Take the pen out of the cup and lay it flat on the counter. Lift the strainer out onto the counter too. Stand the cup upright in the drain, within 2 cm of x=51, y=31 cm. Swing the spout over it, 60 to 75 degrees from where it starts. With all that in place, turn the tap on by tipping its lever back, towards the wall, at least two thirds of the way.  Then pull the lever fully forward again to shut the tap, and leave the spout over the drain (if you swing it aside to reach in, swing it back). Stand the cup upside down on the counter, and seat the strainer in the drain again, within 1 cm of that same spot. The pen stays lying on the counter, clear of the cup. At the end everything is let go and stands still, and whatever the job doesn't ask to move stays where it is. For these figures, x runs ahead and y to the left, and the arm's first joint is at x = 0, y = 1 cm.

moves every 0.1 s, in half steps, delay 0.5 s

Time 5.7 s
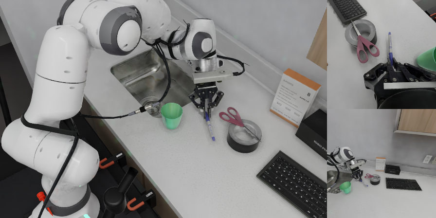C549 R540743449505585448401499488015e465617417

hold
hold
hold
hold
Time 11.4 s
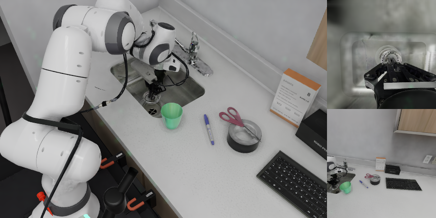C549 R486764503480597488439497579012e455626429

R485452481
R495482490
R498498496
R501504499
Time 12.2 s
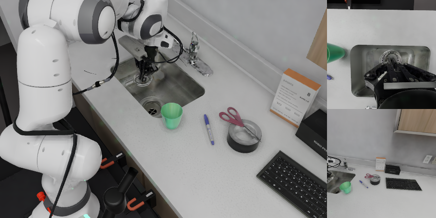C549 R479735495480597487439498580012e449606412

R471500464
R444498434
R428496419
R418498406
R419500405
R447524437
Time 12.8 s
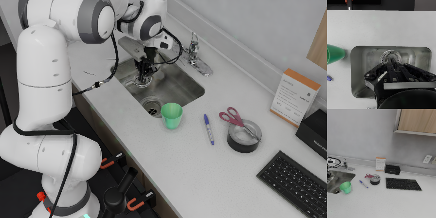C549 R476735492480597487439498579012e447604409

R475548468
R496552496
R499536501
R497508503501500501514
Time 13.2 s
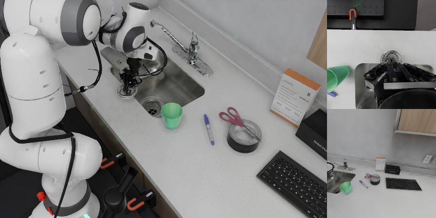C549 R460735474480597487439498579012e443598399

R499500501500500500513
R500500500500500500513
R500500500500500500505
hold
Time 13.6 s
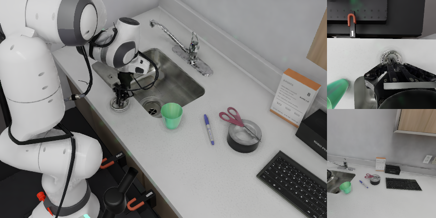C549 R457744469481597487439499580012e442597398

hold
R500474500
R501450499
R524412484500500500511
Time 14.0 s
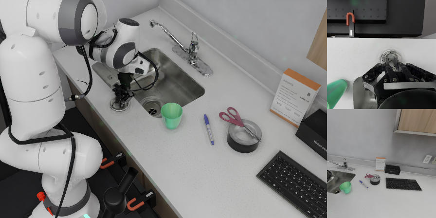C549 R457744470481597487439499580025e442597397

R547396470500500500511
R583412449503490494508
R601436442507478487500
R603476440515462475500
R596492448519450468500
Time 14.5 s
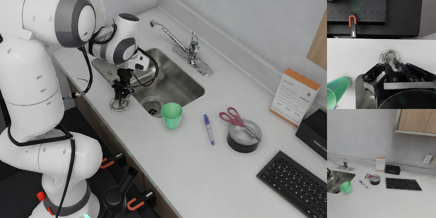C549 R458734469481597488439498579027e441595391

R582504451520452467500
R579504454520454470500
R563502466516464477500
R542502473512476484500
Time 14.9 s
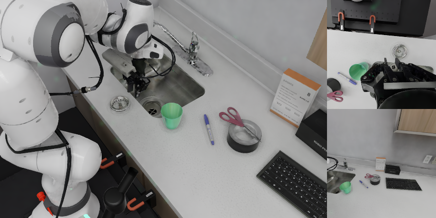C549 R479719459492599491427500568035e439591375

R517500491504488493500
R506500497
hold
hold
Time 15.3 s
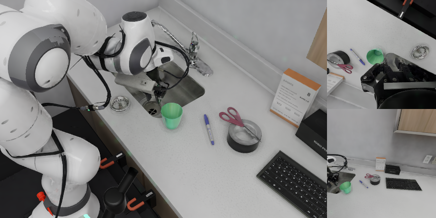C549 R495720449515599506410511542035e437590364

hold
hold
R501516501
R506534503
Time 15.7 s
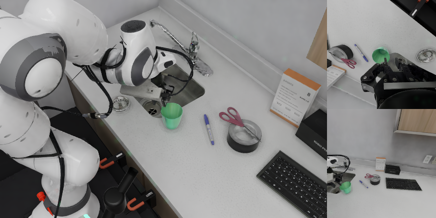C549 R497720448517598509408513537035e437590362

R510554504
R514558502
R513548504
R511538505
R507518501501500499464
R503504500501500499464
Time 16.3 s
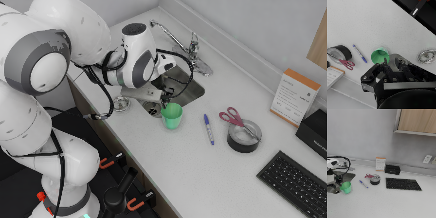C549 R497726448517598508408513537035e439590367

R501496499501500499467
R500498497500500500477
R500500497500500500486
R501500499500500500495
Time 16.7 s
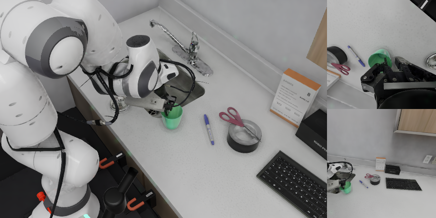C549 R499735449517598509408513537033e443591375

hold
R500478500
R500458500
R499428499
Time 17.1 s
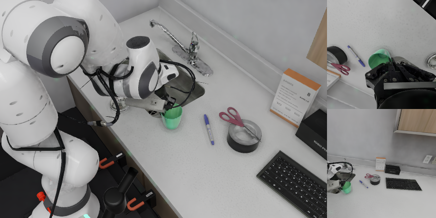C549 R499734449518598509408513537004e443591374

R496416499
R497426500
R497446500
R497482503
R497496503
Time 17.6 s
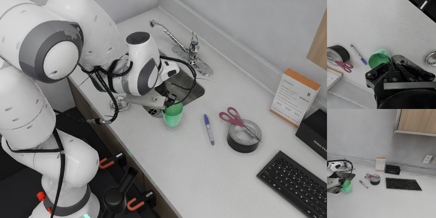C549 R500726449518598509408513537004e440590369

hold
hold
hold
R498502520500516500496
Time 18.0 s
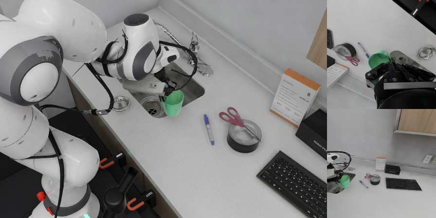C549 R500714449518598509408513537004e435590359

R495502537500530500496
R495504567497550500496
R497504582499566501496
R496504598499574499496
R495506599499578499496
R496504598497578500496
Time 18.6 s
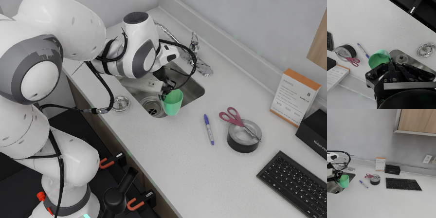C549 R499715454519598507416512552004e437590366

R497504599497578500496
R495516602497578500496
R490528604499578499496
R487562598500570500496
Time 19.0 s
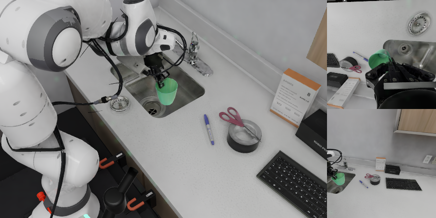C549 R498716472519598497450512586004e442592381

R487584592499562501496
R486612567497540500496
R489622547499518499496
R487628526501506499496
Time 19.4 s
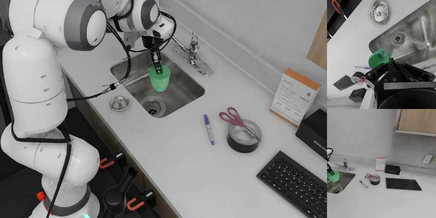C549 R496720493514598487507512599004e448601402

R488628522
R495626517
R498622514
R503594508
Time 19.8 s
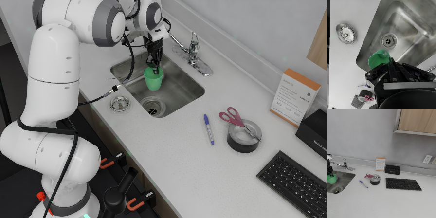C549 R493742507509598482537514592004e454616421

R506570505
R504540504
R503532503
R501516501499500499524
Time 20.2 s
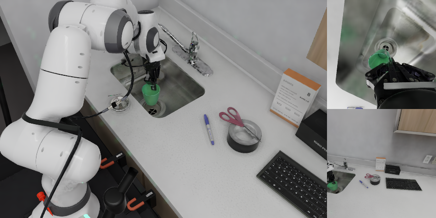C549 R491772510508598482537513592004e456631432

R504504501499500499524
R503500500499500499522
R503500500501500499513
R503500500501500499505
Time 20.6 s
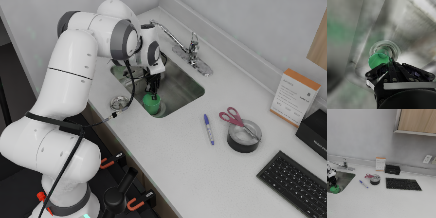C549 R491781510508598483537513592004e457639436

hold
hold
hold
hold
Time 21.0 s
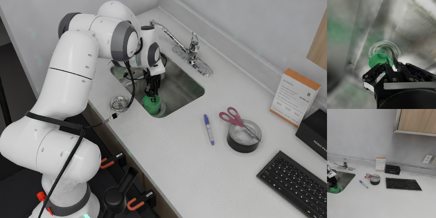C549 R491781510509598482537513592028e457640436

hold
hold
hold
hold
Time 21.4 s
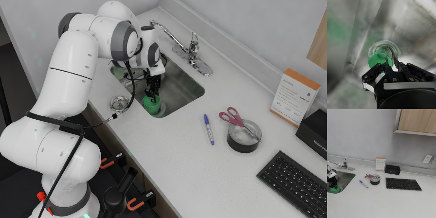C549 R491781510509598483537513592028e457638436

R497476506
R496452510
R493410507
R492388506
R494370503
R496366502499496501500
R501372520503472500472
R503378538506452497472
R507402554507438496475
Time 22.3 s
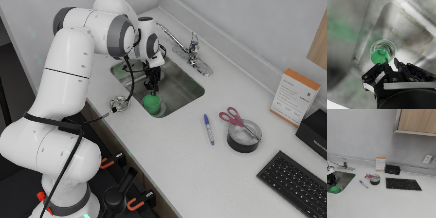C549 R491765513510598483538512592028e455631432

R510420562508428494484
R512438566510426495493
R513442565511426494500
R512440566510426495500
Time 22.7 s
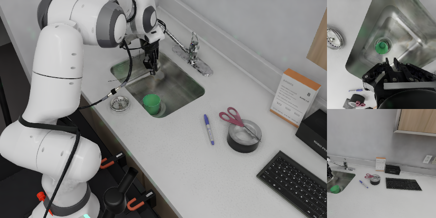C549 R491734519515598490513508599011e452618424

R509440566511426497500
R512440569511426497500
R515440572511426497500
R535458594508444497500
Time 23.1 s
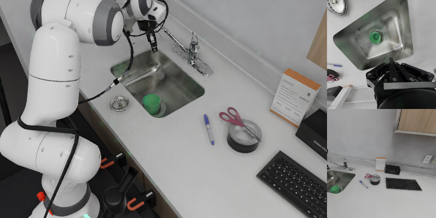C549 R492721531521598505465503593000e452614420

R556474613506462500500
R554532597501482501500
R540570571
R515574533
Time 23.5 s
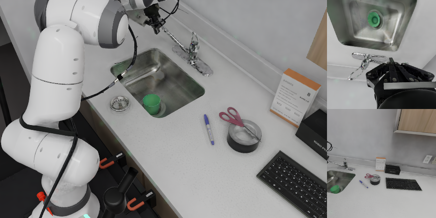C549 R494708545517596524420499560000e456617421

R506554514
R501520496
R503502497
R503496500
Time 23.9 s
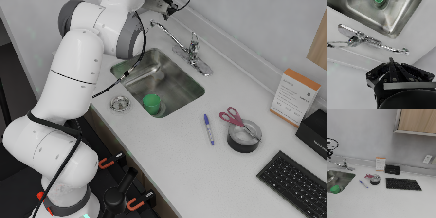C549 R504713563513595529411498546000e462631429

hold
hold
hold
hold
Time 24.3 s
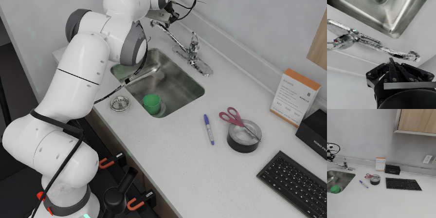C549 R505719565513595529411498546000e463638433

hold
hold
R483500484500496500500
R468500467499492501500
R453498439496472502500
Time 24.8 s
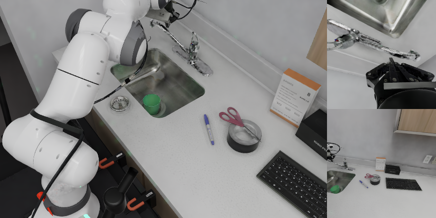C549 R505719565513595529411498546000e463638433

R451498424496454502500
R455502408493446504500
R462502401492444503500
R474500399492442503500
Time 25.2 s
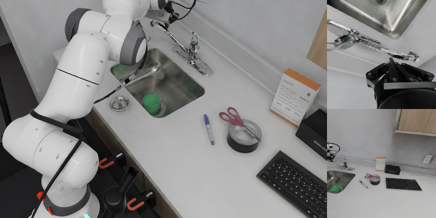C549 R501719561511595529408499540000e464632429

R483500396493442502500
R498502394494442500500
R508502395493442499500
R514500415493454499500
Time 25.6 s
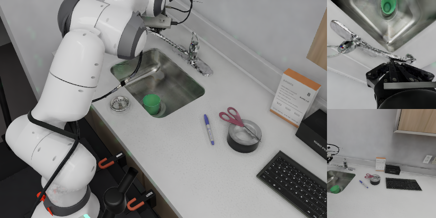C549 R492719542499597525400499501000e466619417

R515500434494464500500
R506500467497482500500
R501502487
hold
